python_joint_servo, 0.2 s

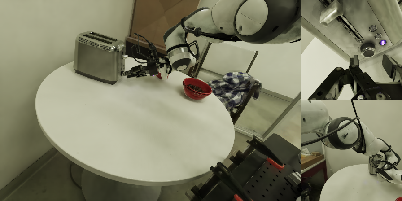R joints -10 79 -7 -57 90 120 92, 804 -20 47, 51 73 -46, 44 -68 -59, 45. Camera 170 419 433, 58 -60 -55, -59 -78 23
arm.servo_j([-0.177, 1.384, -0.131, -0.998, 1.576, 2.091, 1.609])
arm.gripper.move(0.045)

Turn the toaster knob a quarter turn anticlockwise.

arm.servo_j([-0.188, 1.430, -0.133, -0.918, 1.556, 2.051, 1.661])
arm.gripper.move(0.044)
